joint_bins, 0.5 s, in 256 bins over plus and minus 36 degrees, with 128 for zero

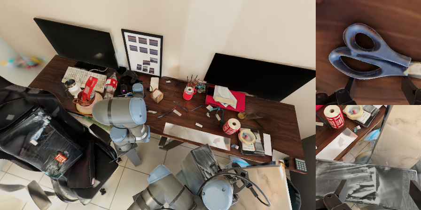R joints -72 -53 -111 -77 81 15, 372 -286 442, 51 0 -86, 0 -100 0, 88. L joints -24 -84 -149 -46 91 3, 220 399 10, -7 -14 -99, 89 -46 0, 67. Camera 77 -209 1194, 22 45 -86, 90 -45 0

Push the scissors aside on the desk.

128 128 128 128 128 128 255 120 115 137 139 128 135 193
